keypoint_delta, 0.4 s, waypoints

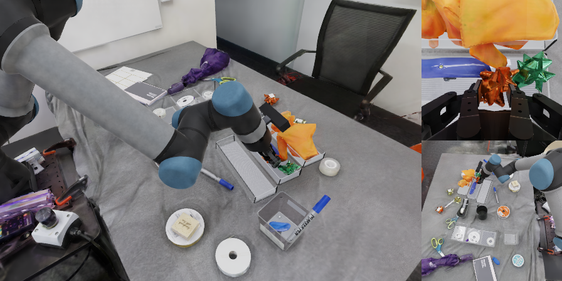R 145 532 490, 42 89 19, 42 0 -91, 33. Camera 604, -4 68 74, 100 6 0

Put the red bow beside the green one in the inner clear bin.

R498470498514500469486500530
